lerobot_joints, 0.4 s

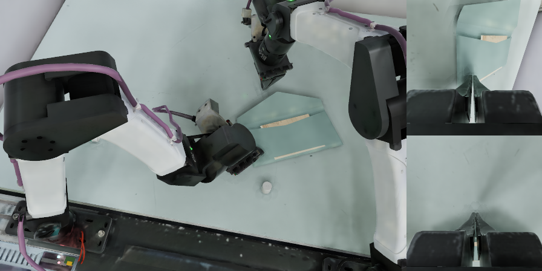R joints 31 133 107 -46 0 1, 423 -56 31, 28 16 -95, 50 -87 0, 0. L joints -63 109 40 28 -28 -92, 238 -59 19, 72 -38 -57, 32 -55 77, 0. Camera -126 -5 689, 49 9 -87, 18 -98 0
{"right_j1.pos": 30.7, "right_j2.pos": 132.6, "right_j3.pos": 107.0, "right_j4.pos": -46.2, "right_j5.pos": 0.1, "right_j6.pos": 0.7, "right_grip.pos": 0, "left_j1.pos": -63.1, "left_j2.pos": 108.8, "left_j3.pos": 39.9, "left_j4.pos": 27.7, "left_j5.pos": -28.3, "left_j6.pos": -92.3, "left_grip.pos": 0}

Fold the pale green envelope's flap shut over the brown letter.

{"right_j1.pos": 30.8, "right_j2.pos": 128.8, "right_j3.pos": 100.6, "right_j4.pos": -44.4, "right_j5.pos": 0.5, "right_j6.pos": 0.8, "right_grip.pos": 0, "left_j1.pos": -63.1, "left_j2.pos": 109.1, "left_j3.pos": 39.3, "left_j4.pos": 26.0, "left_j5.pos": -28.5, "left_j6.pos": -92.1, "left_grip.pos": 0}
